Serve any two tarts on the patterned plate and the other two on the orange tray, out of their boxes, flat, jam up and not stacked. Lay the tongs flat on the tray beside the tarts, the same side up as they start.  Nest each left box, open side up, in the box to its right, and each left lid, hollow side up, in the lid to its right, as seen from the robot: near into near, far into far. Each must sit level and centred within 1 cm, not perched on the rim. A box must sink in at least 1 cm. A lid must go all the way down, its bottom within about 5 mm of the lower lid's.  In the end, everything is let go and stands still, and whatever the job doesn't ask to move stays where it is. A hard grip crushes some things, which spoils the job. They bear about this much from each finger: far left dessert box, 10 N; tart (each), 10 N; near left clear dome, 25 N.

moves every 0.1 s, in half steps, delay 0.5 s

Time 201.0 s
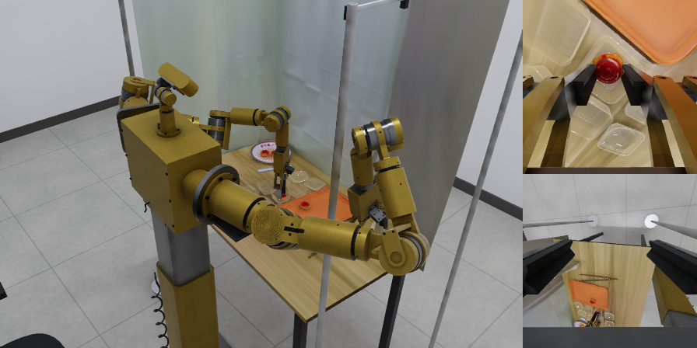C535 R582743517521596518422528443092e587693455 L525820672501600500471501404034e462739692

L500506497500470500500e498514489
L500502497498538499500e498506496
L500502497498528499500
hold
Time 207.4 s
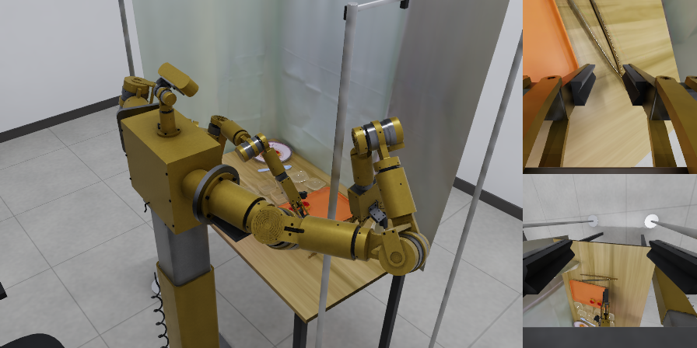C535 R582743517521596518422528443092e587693455 L552808599549582472522457412036e463741678

L498500499500500500495
L500500500500500500495
L500500500500500500495
hold
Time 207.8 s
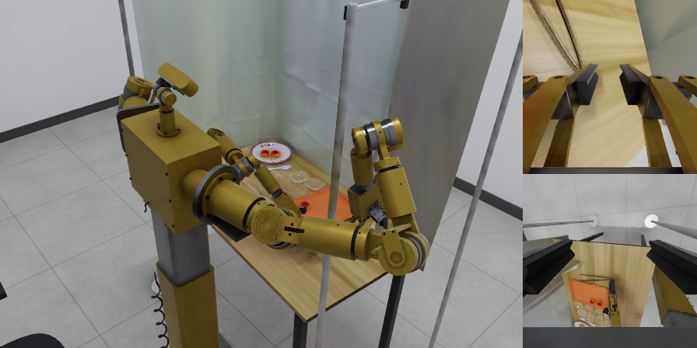C535 R582743517521596518422528443092e587693455 L554810583559574468525446420029e460748669

hold
hold
hold
L508518496
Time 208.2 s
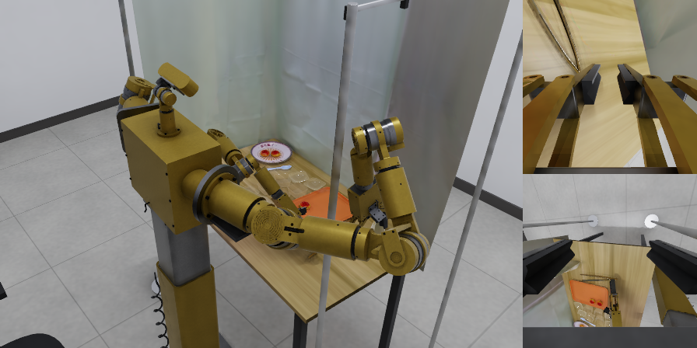C535 R582743517521596518422528443092e587693455 L554810582559574468525446420022e460749668

L516534492500500503500
L509538494
L505536496
L489524509e503500517
L476508520e505500538
